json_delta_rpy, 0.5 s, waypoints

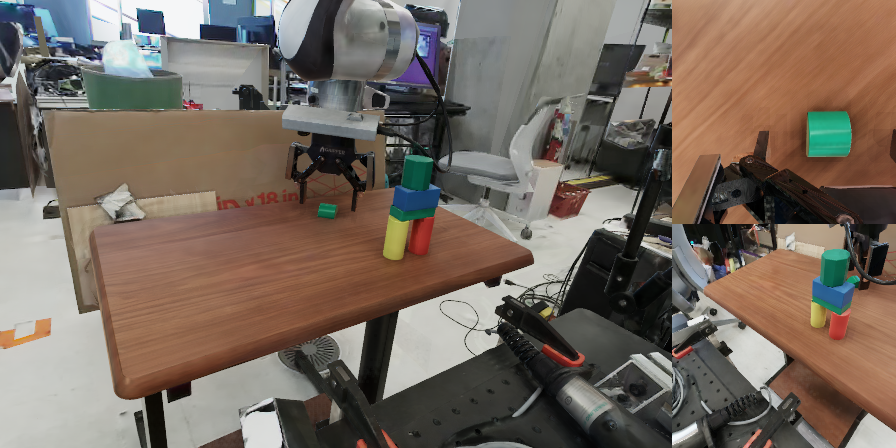R 681 -27 16, 1 -1 -100, 64 77 0, 83. Camera 112 310 273, 78 -49 -40, -50 -86 9

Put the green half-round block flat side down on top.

{"arm": {"position": {"x": -2.3, "y": -0.1, "z": 1.6}, "rotation": {"roll": 0.0, "pitch": 0.2, "yaw": 0.0}, "grip": 1.00}}
